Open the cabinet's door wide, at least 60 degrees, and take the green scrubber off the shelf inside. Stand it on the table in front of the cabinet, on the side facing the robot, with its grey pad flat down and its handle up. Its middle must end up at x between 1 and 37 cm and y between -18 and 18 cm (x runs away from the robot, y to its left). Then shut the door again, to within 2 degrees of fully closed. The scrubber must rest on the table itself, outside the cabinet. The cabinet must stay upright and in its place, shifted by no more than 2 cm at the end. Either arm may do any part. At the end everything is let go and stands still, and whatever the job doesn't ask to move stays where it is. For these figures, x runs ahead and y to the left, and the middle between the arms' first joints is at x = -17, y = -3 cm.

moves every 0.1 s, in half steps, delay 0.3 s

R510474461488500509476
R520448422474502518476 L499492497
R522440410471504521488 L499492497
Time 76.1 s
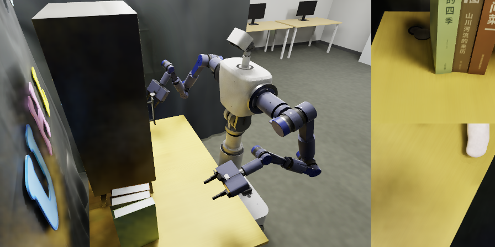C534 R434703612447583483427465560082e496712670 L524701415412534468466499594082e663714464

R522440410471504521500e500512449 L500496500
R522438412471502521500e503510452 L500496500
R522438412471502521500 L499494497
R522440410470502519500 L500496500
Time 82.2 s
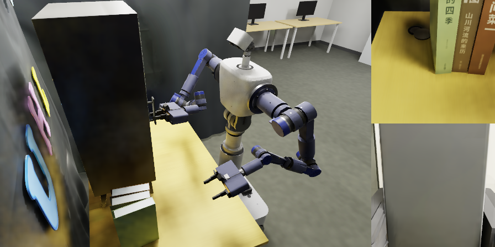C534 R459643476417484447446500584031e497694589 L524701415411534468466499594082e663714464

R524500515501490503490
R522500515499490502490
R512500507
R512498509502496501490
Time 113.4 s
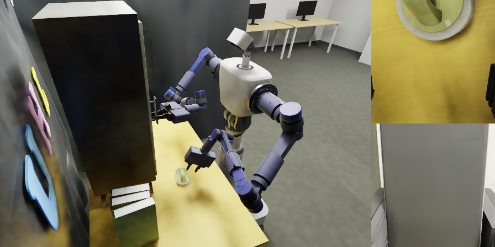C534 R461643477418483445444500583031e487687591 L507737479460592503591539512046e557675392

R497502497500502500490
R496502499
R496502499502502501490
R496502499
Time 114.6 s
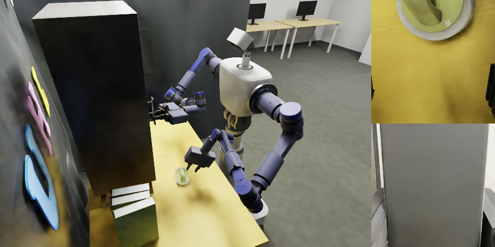C534 R458643475416483448447500585031e488686589 L507737479460592503591539512046e557675392

hold
R501500498502500501522
R501500498502500501522
R498502499500500500517
hold
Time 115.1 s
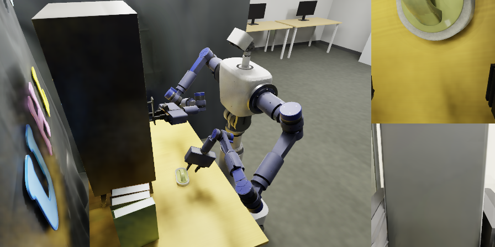C534 R458643475416483448447500585033e488686589 L507737479460592503591539512046e557675392

hold
hold
hold
R526480516
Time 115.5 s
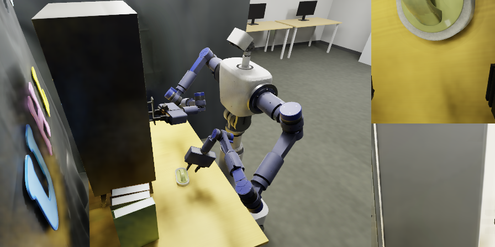C534 R457643475416483448448500585052e488686589 L507737479460592503591539512046e557675392

R552462532
R560456535
R558454534
R534474519
R508494503
hold
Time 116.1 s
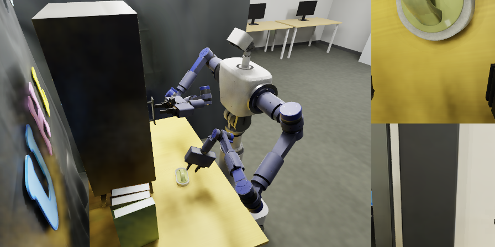C534 R469634483416483449448499585052e489686587 L507737479460592503591539512046e557675392

hold
hold
hold
hold
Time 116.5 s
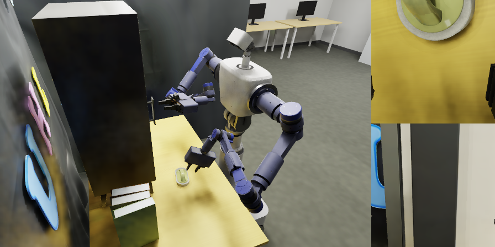C534 R470633483416482448447500585052e490686586 L507737479460592503591539512046e557675392

hold
hold
hold
hold
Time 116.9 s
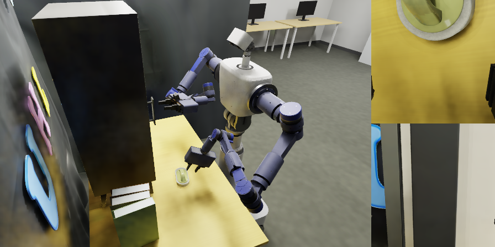C534 R470633483416482448447500585052e490686586 L507737479460592503591539512046e557675392

hold
hold
hold
hold
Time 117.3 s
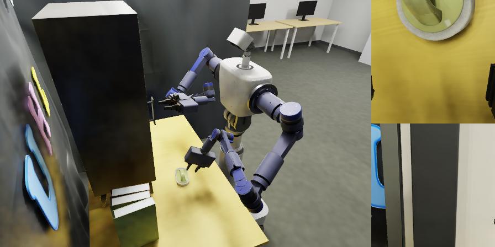C534 R470633483416482448447500585052e490686586 L507737479460592503591539512046e557675392

done
